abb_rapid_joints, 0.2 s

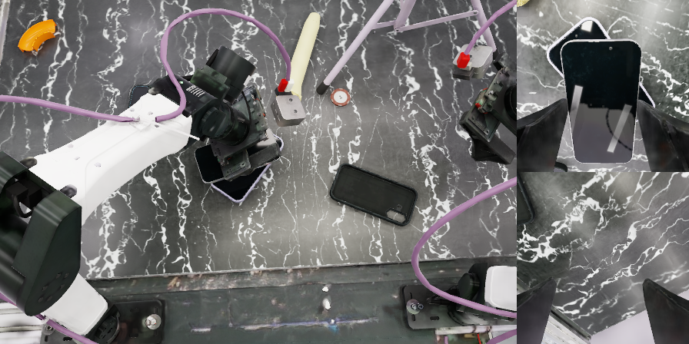R joints -14 85 68 -65 -20 -65, 267 -347 130, 22 29 -93, 80 -60 0, 89. L joints -37 102 70 -37 18 34, 281 54 64, 9 -45 -89, -97 -26 3, 72. Camera -5 35 798, 32 -1 -95, -5 -100 -1
T_ROB_R: MoveAbsJ [-14.1,84.6,68.3,-64.7,-20.2,-65.4], vmax, fine, tool0;
T_ROB_R: g_MoveTo 88.9;
T_ROB_L: MoveAbsJ [-36.8,101.6,69.8,-36.8,17.7,34.4], vmax, fine, tool0;
T_ROB_L: g_MoveTo 71.6;

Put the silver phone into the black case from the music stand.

T_ROB_R: MoveAbsJ [-14.9,86.1,69.8,-65.3,-18.8,-64.4], vmax, fine, tool0;
T_ROB_R: g_MoveTo 89.7;
T_ROB_L: MoveAbsJ [-41.3,105.5,76.9,-39.2,18.7,36.5], vmax, fine, tool0;
T_ROB_L: g_MoveTo 30.9;
